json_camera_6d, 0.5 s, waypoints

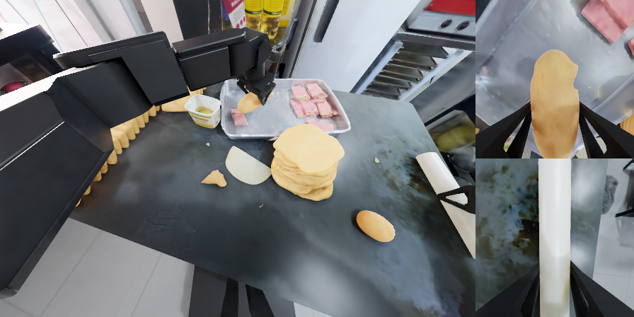R 595 110 368, 6 15 99, 98 16 -8, 42. L 69 -221 483, 19 32 93, 71 61 -36, 67. Base. Camera 395, 0 -50 -87
{"right": {"position": [0.595, 0.110, 0.368], "rotation": [0.167, -0.977, 0.134, 0.984, 0.157, -0.083], "gripper": 0.042}, "left": {"position": [0.069, -0.221, 0.483], "rotation": [0.681, -0.724, 0.105, 0.706, 0.612, -0.357], "gripper": 0.067}, "base": [0.000, 0.000, 0.000]}

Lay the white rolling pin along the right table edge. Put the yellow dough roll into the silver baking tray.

{"right": {"position": [0.597, 0.109, 0.369], "rotation": [0.169, -0.977, 0.130, 0.984, 0.159, -0.087], "gripper": 0.028}, "left": {"position": [0.119, -0.244, 0.551], "rotation": [0.592, -0.792, 0.146, 0.790, 0.535, -0.299], "gripper": 0.066}, "base": [0.000, 0.000, -0.002]}
